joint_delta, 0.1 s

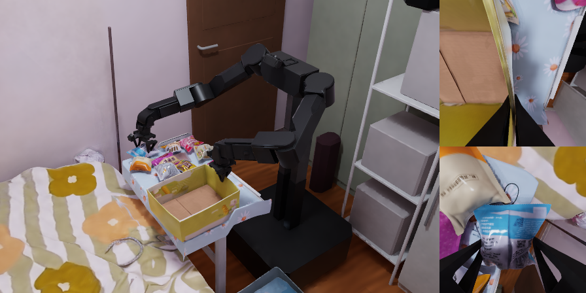R joints -48 32 27 -37 -36 29 67, 570 -408 38, 21 7 -98, 32 -95 0, 81. L joints 75 -28 -101 89 69 -22 -70, 419 92 108, 1 0 -100, -100 -4 -1, 6. Camera 1211 1250 1241, -46 -68 -56, -83 56 0

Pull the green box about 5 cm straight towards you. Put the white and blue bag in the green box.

R503496501499503501498493 L501498499508498502498497
